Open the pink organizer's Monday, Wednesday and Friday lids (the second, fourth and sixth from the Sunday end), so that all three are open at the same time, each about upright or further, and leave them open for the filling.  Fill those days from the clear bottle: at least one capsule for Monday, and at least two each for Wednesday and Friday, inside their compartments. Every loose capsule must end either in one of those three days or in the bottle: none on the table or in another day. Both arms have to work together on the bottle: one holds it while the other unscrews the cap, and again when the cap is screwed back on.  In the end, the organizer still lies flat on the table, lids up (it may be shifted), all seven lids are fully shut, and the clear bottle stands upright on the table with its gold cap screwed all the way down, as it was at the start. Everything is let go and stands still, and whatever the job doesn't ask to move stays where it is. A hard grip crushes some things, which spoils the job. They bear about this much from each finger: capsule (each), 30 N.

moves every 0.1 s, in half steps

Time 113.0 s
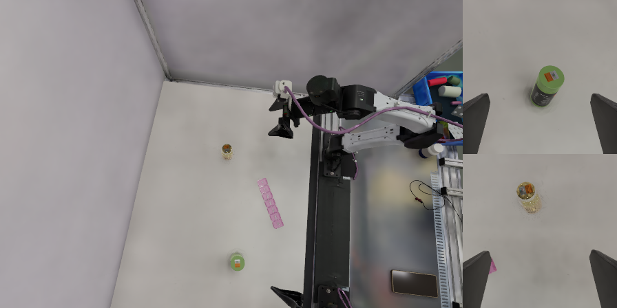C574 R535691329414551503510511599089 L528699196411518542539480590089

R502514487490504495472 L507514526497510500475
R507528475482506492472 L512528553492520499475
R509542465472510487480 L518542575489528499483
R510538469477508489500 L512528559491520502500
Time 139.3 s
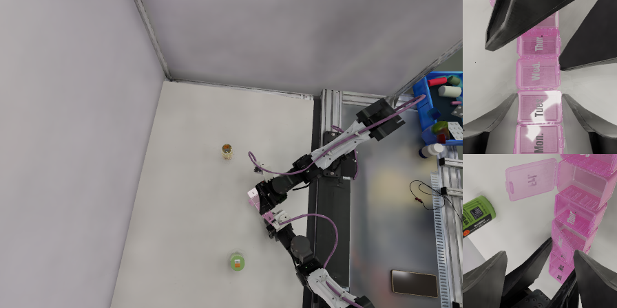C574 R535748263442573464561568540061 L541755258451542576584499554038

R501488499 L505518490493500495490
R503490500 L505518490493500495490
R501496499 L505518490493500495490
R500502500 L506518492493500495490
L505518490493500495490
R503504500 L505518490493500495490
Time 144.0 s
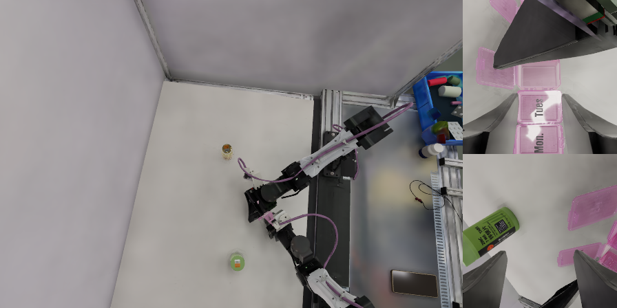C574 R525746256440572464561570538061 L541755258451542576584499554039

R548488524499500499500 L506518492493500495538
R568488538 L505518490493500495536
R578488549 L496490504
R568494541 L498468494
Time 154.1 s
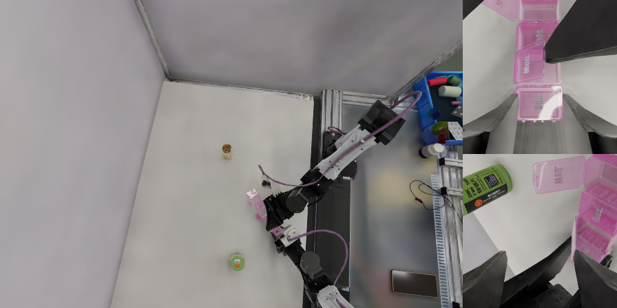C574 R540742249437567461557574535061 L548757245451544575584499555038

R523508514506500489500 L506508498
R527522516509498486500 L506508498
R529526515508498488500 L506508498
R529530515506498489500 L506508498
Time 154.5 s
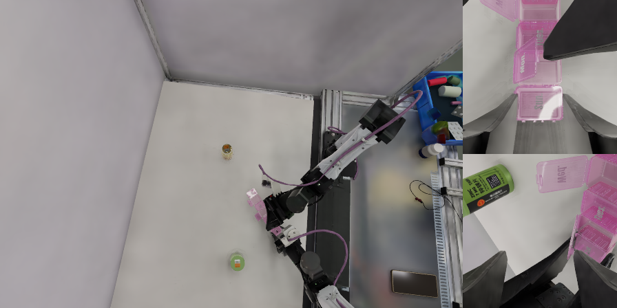C574 R540742249437568462558573535061 L548757245451544575584499555038

R529530515506498489500 L506508498
R528536513506498489500 L506508498
R528542513506498489500 L506508498
R528542513506498489500 L506508498
R529544515508498488500 L506508498
R530546516509498486500 L506508498
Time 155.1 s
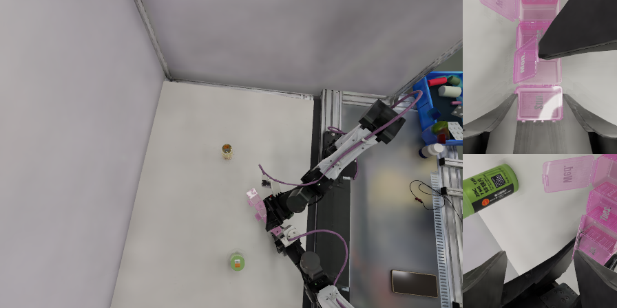C574 R539742249436566461557575534061 L548757245451544575584499555038

R530548516509498486500 L506508498
R532548518509498486500 L506508498
R532548518509498486500 L506508498
R529542515509498486500 L506508498
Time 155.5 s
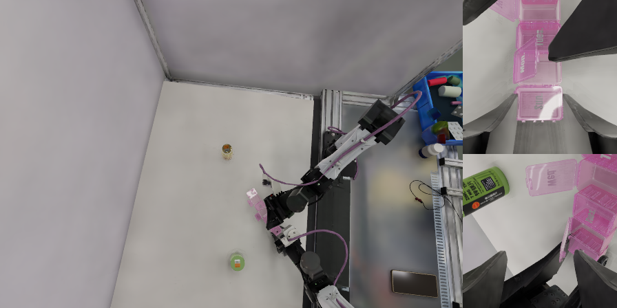C574 R541745250438569463559573535061 L548757245451544575584499555038

R521528508508498491500 L506508498
R514516504505498493500 L506508498
R511510504 L506508498
R510506502 L506508498
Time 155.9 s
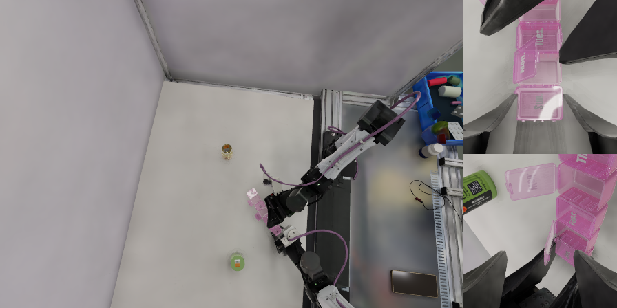C574 R542747251439571465561570537061 L548757245451544575584499555038

R506504500 L506508498
R503500497 L506508498
R502498496 L506508498
R502498496 L506508498
R502496496 L506508498
R502496496 L506508498
R502496496 L506508498
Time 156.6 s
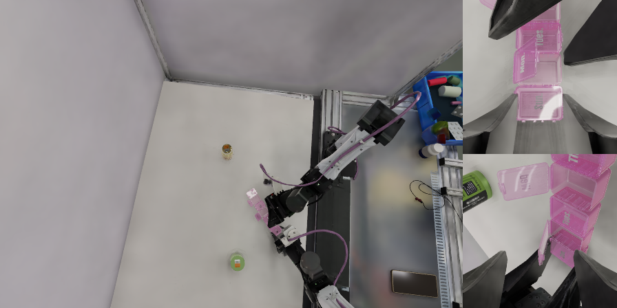C574 R543748251440572465562569537061 L548757245451544575584499555038

R500496497 L506508498
L506508498
R499496499 L506508498
L506508498
L506508498
L506508498
L506508498
L506508498
R489496494 L506508498
R478494487 L506508498
R467490481 L506508498
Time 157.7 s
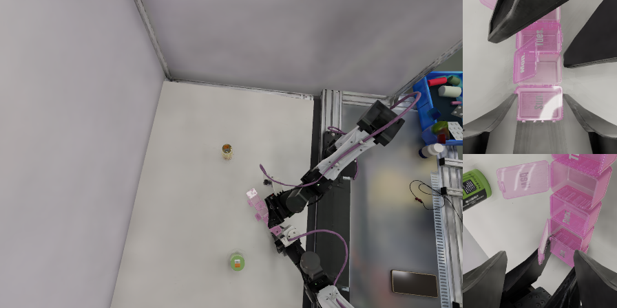C574 R542748251441572465562569538061 L548757245451544575583499555038

R458486476 L506508498
R466486479 L506508498
R468488485 L506508498
R469492490 L506508498
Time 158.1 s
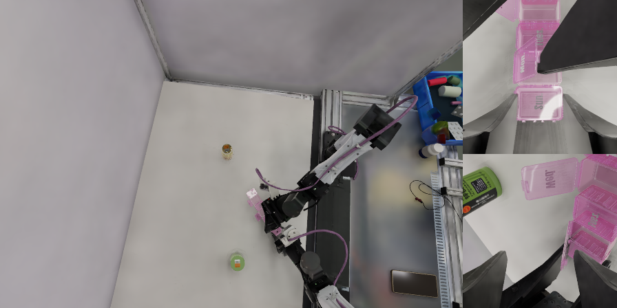C574 R539746247441572463561570537061 L548757245451544575583499555038

R467494489 L506508498
R469494492 L506508498
R471494494 L506508498
R472494495 L506508498
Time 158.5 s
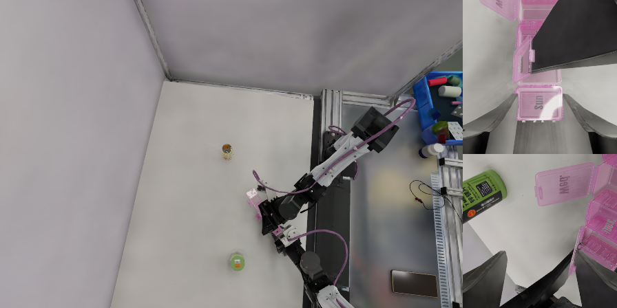C574 R537746245441572464562569537061 L548757245451544575583499555038

R469494492 L506508498
R468494491 L506508498
R472494495 L506508498
R477494499 L506508498
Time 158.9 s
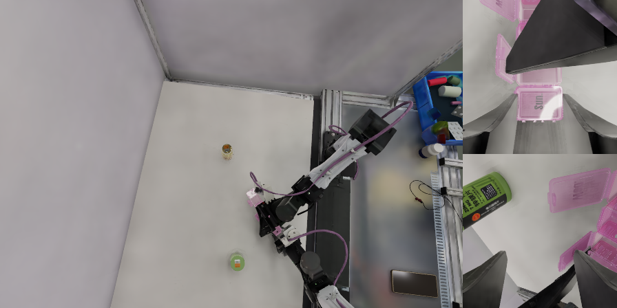C574 R534746244441572464562569537061 L548757245451544575583499555038

R483494502 L506508498
R483496502 L506508498
R483496502 L506508498
R483494502 L506508498
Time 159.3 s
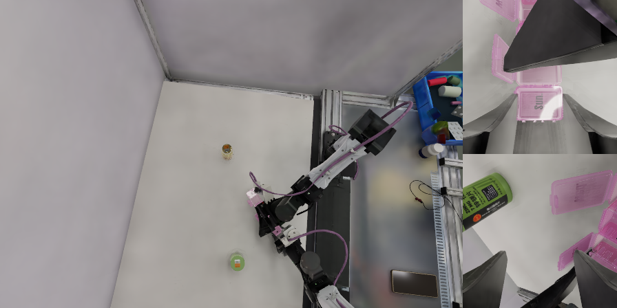C574 R534746244441572464562569537061 L548757245451544575583499555038

R486496502 L506508498
R492496499 L506508498
L506508498
L506508498
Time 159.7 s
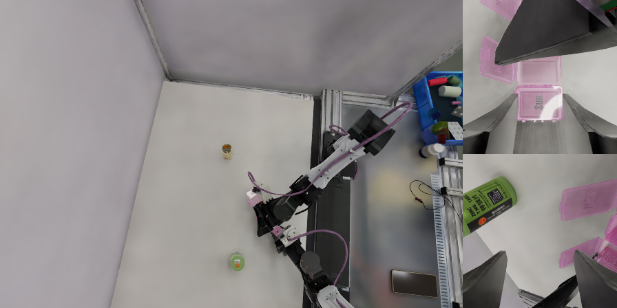C574 R532745244441572464561570538061 L548757245451544575583499555038

L506508498
L506508498
L506508498
R516490512 L506508498496504498537
R534478523 L506508498496504498537
R538466549 L506508498496504498534
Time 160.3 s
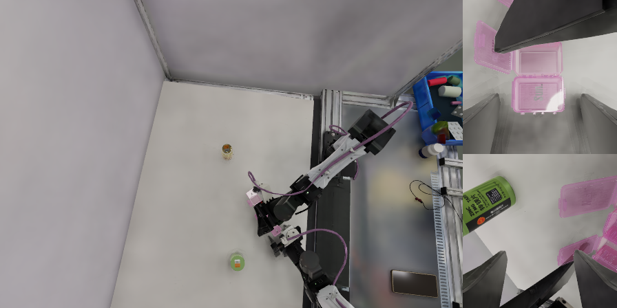C574 R533745245441572464562569538061 L549759244452547574584499555072

R538454573500502500500 L500490506505504503500
R529466566 L498490507
R508480573506502489500 L500470506
R498496574511500479500 L500450503505502503500
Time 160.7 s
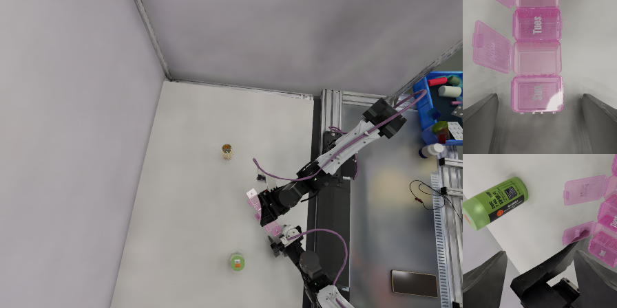C574 R534737255439572465562570536061 L549759243453548574584499554074

R491496583514500474500 L501434501
R480476579511500477500 L498416507508502506500
R479472572511496477500 L492398518514500509500
R481480573513496472500 L487386528516500510500
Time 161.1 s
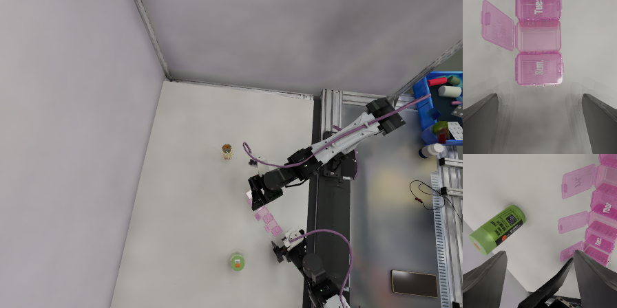C574 R527732268445578472569562536061 L552755239455554571584500554074

R484492576515494468500 L481386557522498513508
R488504577516494464500 L475392581525494516508
R491506577515496463500 L473400599526492517506
R490508576514496464500 L459410608529486520500
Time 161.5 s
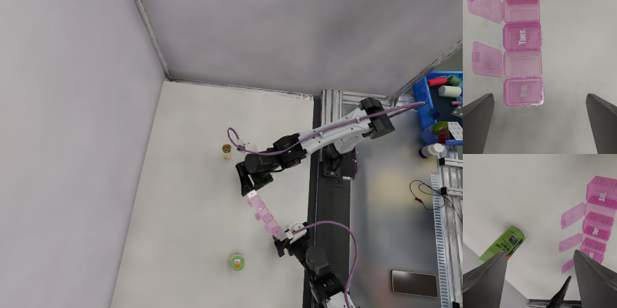C574 R519729280454586478577551538061 L552749246456555571585501552081

R490508576514496464500 L443410614535480525500
R490510576515496465500 L433410618539478527500
R505512551510496472500 L440402598544482525500
R505512551510496472500 L438390605549482526500
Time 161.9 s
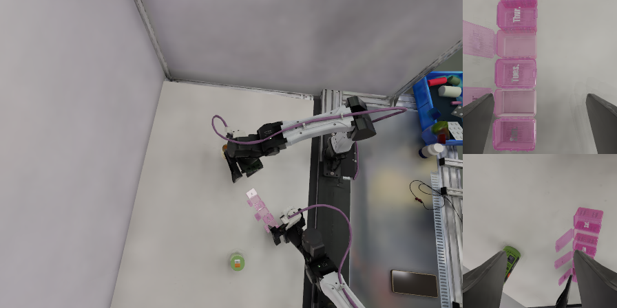C574 R512730291464592484583539540061 L548752255450555567582506556081

R518512532507496478500 L449384588550486523500
R499508544509498476500 L444390606549484526500
R492512560509500474500 L444394611548484524500
R496510549509500476500 L449398599545486524500
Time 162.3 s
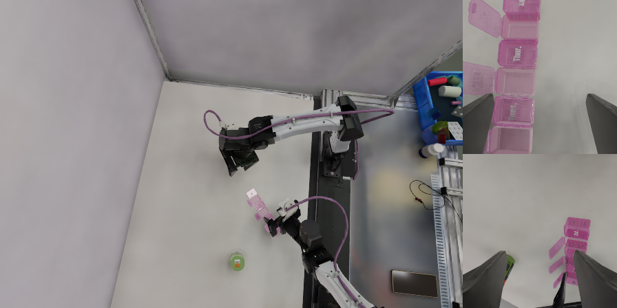C574 R508730298472595487586531541061 L544751264445549568580507560081

R494512559510502475500 L444398603548484524500
R499512562512500471500 L438396605549482526500
R500506548510500475500 L445396594548484524500
R496512559512502474500 L443398598548484524500
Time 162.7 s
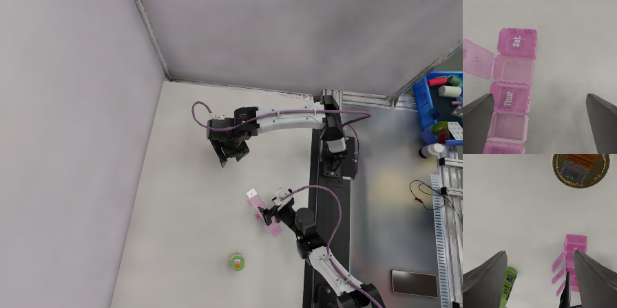C574 R502730306478597491588524541061 L539751273440544567577508564081

R503516567513502467500 L439398597548484524500
R507510550512502474500 L445396592547486523500
R500512561512502471500 L440404593545486524500
R510512566513502467500 L438406590547484526500
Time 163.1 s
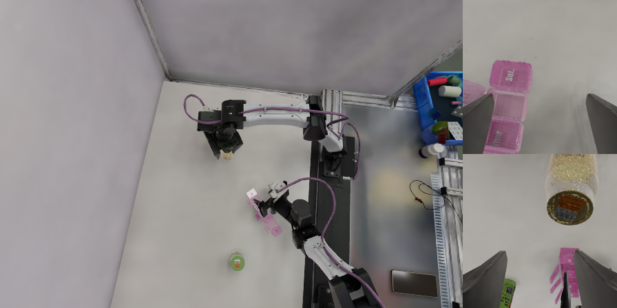C574 R497731315486599495590515540061 L534752281436539566574508567081

R510504550512502471500 L424410604548482527500
R525512534510502475500 L415414607548480530500
R552512513506500473500 L413414598546480528500
R544500501504498480500 L411412592546480528500
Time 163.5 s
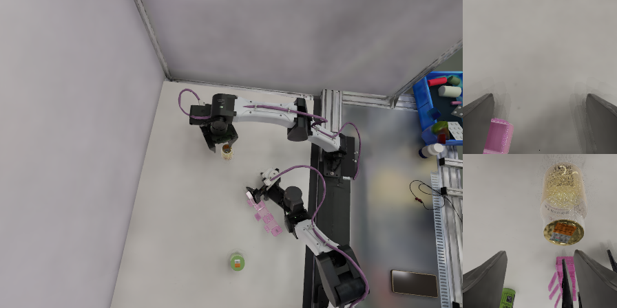C574 R496732320492600498592508539061 L527756294431532566571508570081

R531498502502500487500 L411410589546480528500
R524498500502500490500 L409410581545478530500
R517502501503500492500 L421408559542480527500
R513502499 L428408548540482524500
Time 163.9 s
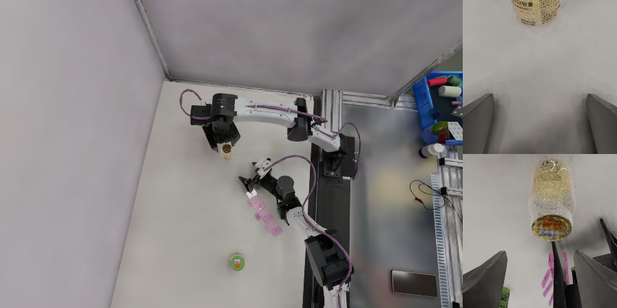C574 R498732321496600499592504540061 L520758305427524564567508574081

R508502501 L434406543540484524500
L435408544538484522500
L440412537535484522500
L444412531534486521500
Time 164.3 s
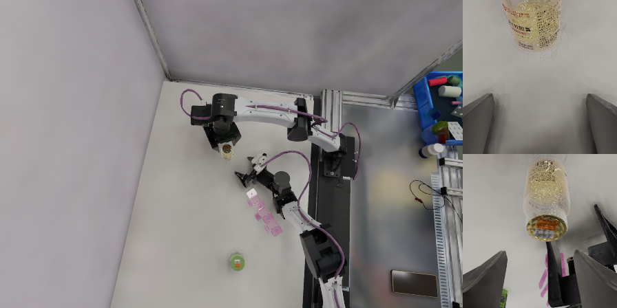C574 R499732321497600500592503540061 L516758310424519562564507576081

L449414524533486519500
L450416522532488518500
L451416520532488518500
L451418520532488518500
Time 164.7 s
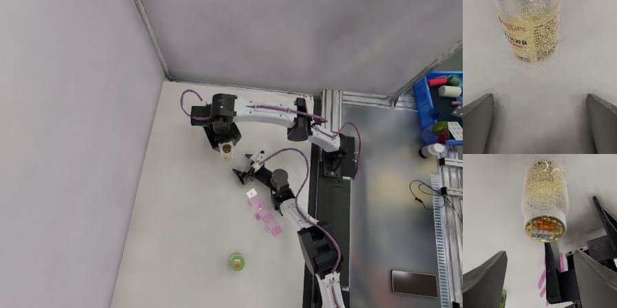C574 R499733321498600500592502540061 L514758313423516562563506577081

R497498497 L452420518529488517500
R496496498 L457418514529488517500
R496496498 L461420508527488516500
R497496500 L464420505526490514500
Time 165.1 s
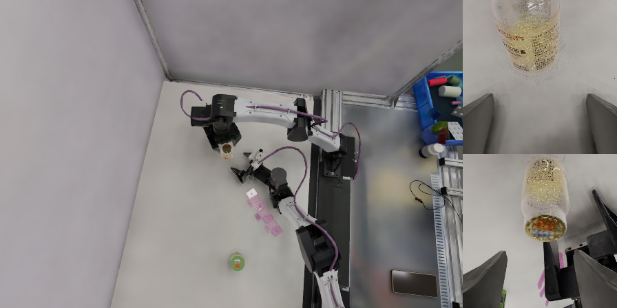C574 R499733321498600500592502540061 L512758314422514561562506578081

R497496500 L464420505526490514500
R497496500 L464420505526490514500
R497496500 L464420505526490514500
R497496500 L469422504526492514500
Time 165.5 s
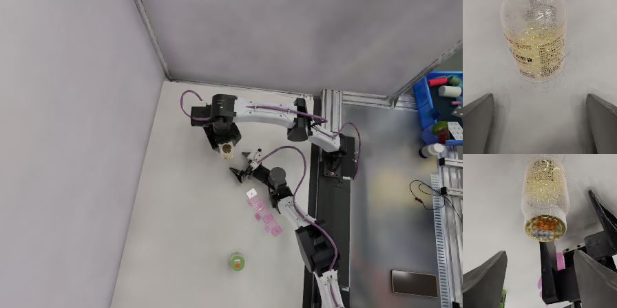C574 R499733321498600500592502540061 L510756314420512559560506580081

R497496500 L478430506523494511500
R497496500 L491444508521498508500
R497496500 L501456510517500507500
R497496500 L502466509512502505500
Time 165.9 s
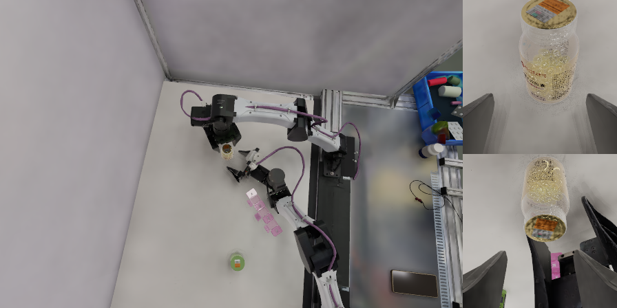C574 R499733321498600500592502540061 L507751314419505558558503581081

R497496500 L504476507508502503500
L505484506
L505490506
L503492503
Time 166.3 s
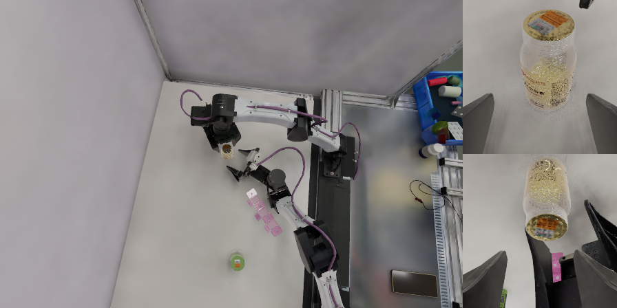C574 R499732321497600500592503540061 L507749314419503558558501581081

L501494501
L501496501
L501496501
L501496501
L501496501
L501496501
L500496500
hold
L500496500
L500496500
L488502513
L476508524
L471514531
L473542527
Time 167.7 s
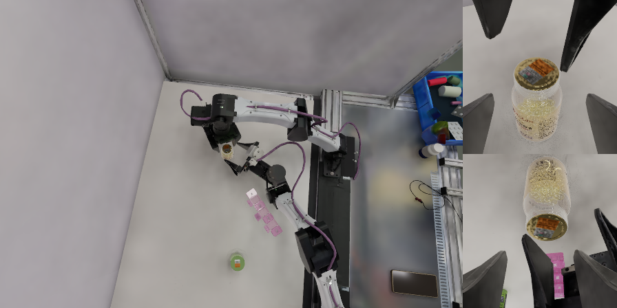C574 R499732321497600500592503540061 L505739319419496558558497581081

L475586514488500495500
L477610507482500492500
L483608505482502492500
L487588503485502492500
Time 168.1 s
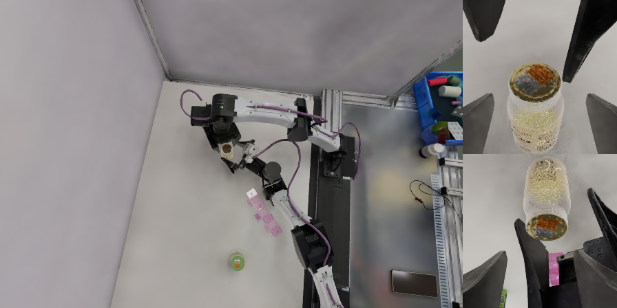C574 R499732321497600500592503540061 L502743322418497557557498582081

L486572505488502495500
L484564506489502494500
L483570507489502494500
L486578502486502493500
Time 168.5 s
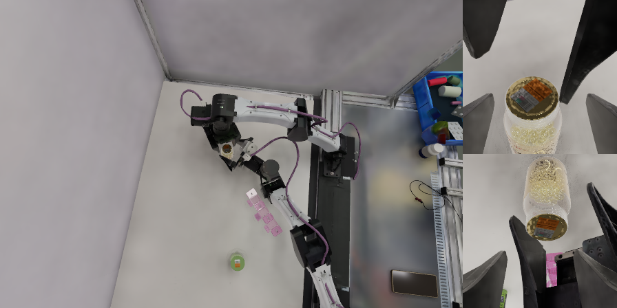C574 R499732321497600500592503540061 L500741323418496557558497582081

L490584498486502493500
L496584496486502493500
L499580496488502492500
L498576494489502494500
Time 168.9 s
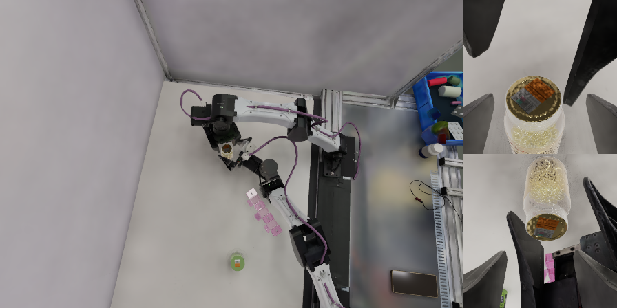C574 R499732321497600500592503540061 L499743324418498558558498582081

L499574496489502494500
L498568494490502495500
L496548496493500495460
L497518497499500499460
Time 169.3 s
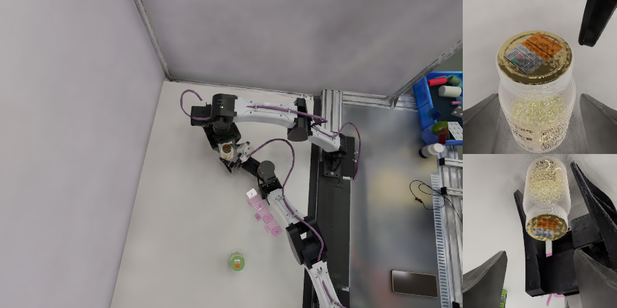C574 R499732321497600500592503540061 L499753323419503558558501581061

L499492501503500500460
L500484503504500502460
L500484503504500502460
L500484503504500502460
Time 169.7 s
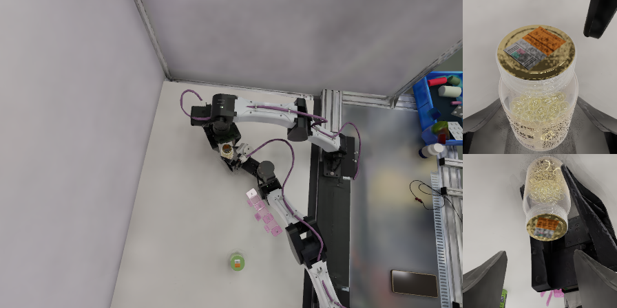C574 R499732321497600500592503540061 L499754322419504558558501581051

L500484503
L500486503
L500486503
L500486503
L500486503
L500486503
L501488501
L500488500
L500490500
L501490501
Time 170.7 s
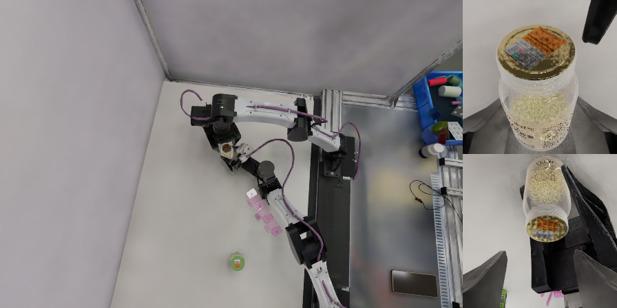C574 R499732321497600500592503540061 L499753323419503558558501581051

L501490501
L500492500
L500494500
L500494500
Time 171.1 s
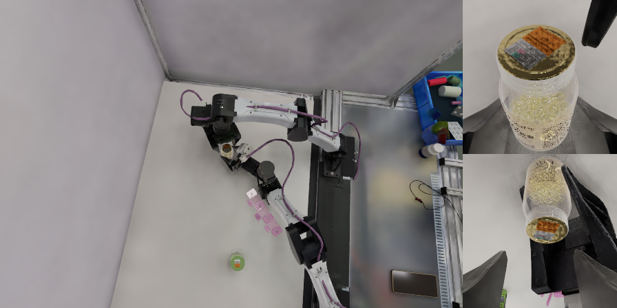C574 R499732321497600500592503540061 L499753323419502558558501581051

L500494500
L500496500
hold
L500496500
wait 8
L514490501
L527484500
R514502501 L544488498
R527504500499500499500 L554494498
R530504500 L552502502
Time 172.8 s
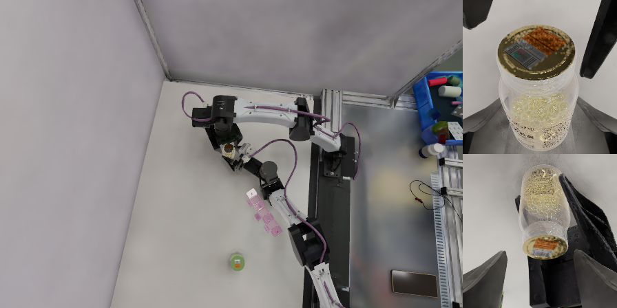C574 R502734321501600499592499540061 L502750322419502558558500581051

R525492502500500503500 L548514503
R518486503501500507500 L536524498
R521490503 L525526492
R517492504 L516524491
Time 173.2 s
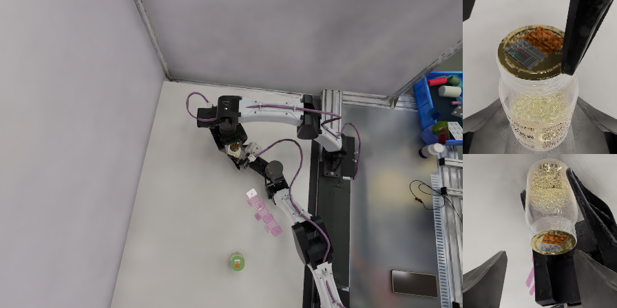C574 R506734320501600499592499540061 L506751323419501559559500581051

R514494504500500503500 L515522492
R512496505 L516520494
R518500503 L516522494
R522498504 L516524494
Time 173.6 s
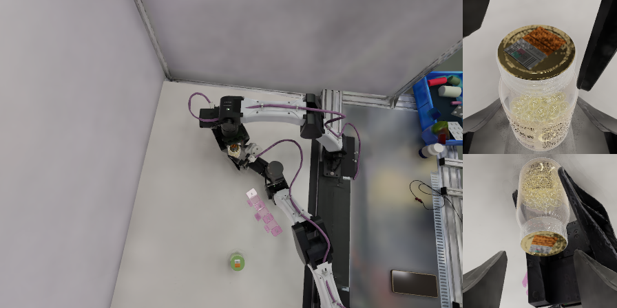C574 R508735320502600499592499540061 L506751323419500559558499581051

R521494506501500501500 L516522497
R512492505 L514518498
R507492505 L510512499
R507496505 L503510497
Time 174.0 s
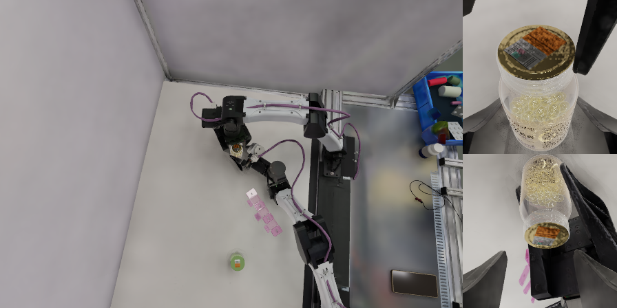C574 R509734320501600499592499540061 L508752323419502559559500581051

R507496505 L496508496
R507496505 L493506495
R507496505 L495504497
R507496505 L495504497
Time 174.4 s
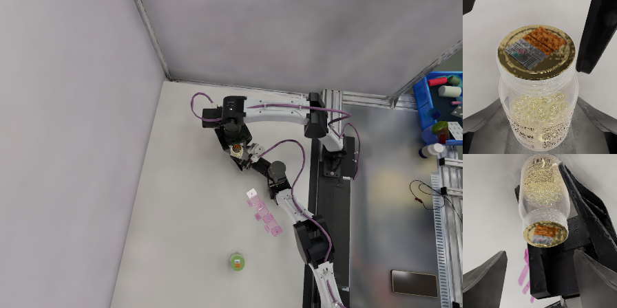C574 R510734320502600499592499540061 L509752323419502558558500581051

R504496504 L496504498
R500498506 L495504497
R500500506 L496504498
R498504504 L496504498
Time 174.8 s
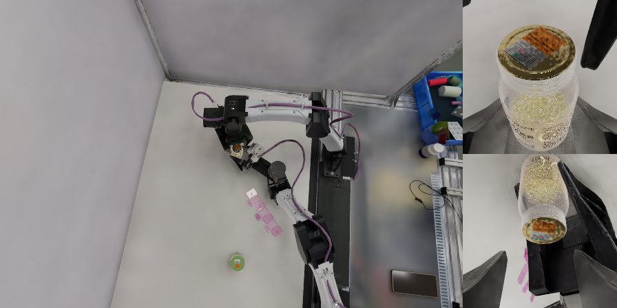C574 R510733320500600499592500540061 L509752323419502558558500581051

R500504503 L500504500
hold
R500504503
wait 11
R500512500
R501520501
R501528501
R501522501
